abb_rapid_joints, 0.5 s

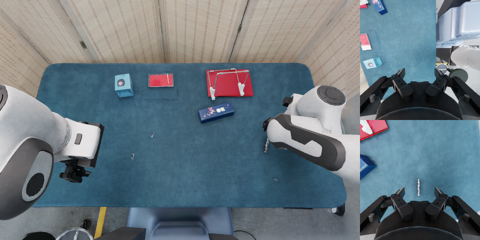R joints -36 18 20 -131 -15 149 -34, 515 -393 96, 1 -3 -100, -27 -96 3, 85. L joints 1 -41 -1 -154 -1 113 46, 331 245 321, 1 -1 -100, -100 1 -1, 85. Camera 233 -13 866, 38 3 -92, 7 -100 0
T_ROB_R: MoveAbsJ [-36.2,17.8,20.1,-131.3,-14.6,148.5,-33.9], vmax, fine, tool0;
T_ROB_R: g_MoveTo 84.9;
T_ROB_L: MoveAbsJ [0.5,-41.3,-1.1,-153.5,-1.2,112.9,45.8], vmax, fine, tool0;
T_ROB_L: g_MoveTo 84.9;

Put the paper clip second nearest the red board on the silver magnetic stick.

T_ROB_R: MoveAbsJ [-37.8,16.7,21.6,-132.8,-11.3,147.6,-37.4], vmax, fine, tool0;
T_ROB_R: g_MoveTo 85.0;
